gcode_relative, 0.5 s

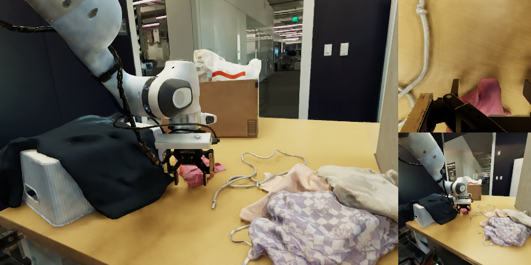R 729 -46 16, 3 1 -100, -41 91 0, 80. Camera 190 -442 359, 80 53 -27, 53 -84 -6

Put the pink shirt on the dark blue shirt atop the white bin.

G91 G1 X0.0 Y-0.2 Z-1.1 A0.0 B0.0 C-0.1 S79.7
